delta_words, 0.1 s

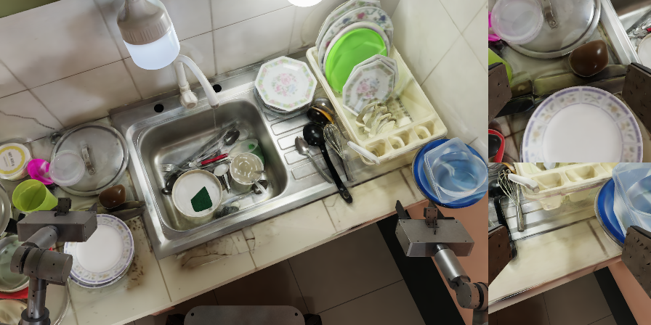R 466 1080 309, -1 60 80, 100 1 0, 78. L -410 1080 300, 0 82 57, 100 0 0, 78. Camera 1258, 2 93 37, 100 -2 0

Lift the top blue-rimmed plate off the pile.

R right 0 L down 2 near 1 cw 1 tipleft 1
